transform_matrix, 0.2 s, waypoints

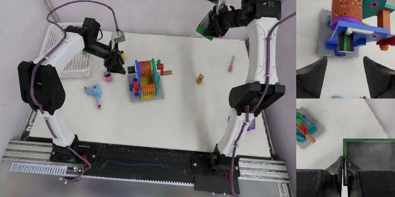R 472 -210 312, 46 66 -59, 85 -52 9, 5. L 371 126 175, 6 -85 -53, -92 -25 29, 67. Camera -122 -14 829, 46 2 -89, 7 -100 1
right matrix: 0.249 0.850 0.464 0.472 0.543 -0.519 0.660 -0.210 0.802 0.088 -0.591 0.312; gripper: 0.005
left matrix: 0.375 -0.925 0.064 0.371 -0.468 -0.249 -0.848 0.126 0.800 0.288 -0.526 0.175; gripper: 0.067

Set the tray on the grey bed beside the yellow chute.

right matrix: 0.269 0.895 0.355 0.409 0.536 -0.445 0.717 -0.181 0.800 -0.002 -0.599 0.338; gripper: 0.000
left matrix: 0.375 -0.925 0.064 0.372 -0.468 -0.248 -0.848 0.126 0.800 0.288 -0.526 0.175; gripper: 0.068
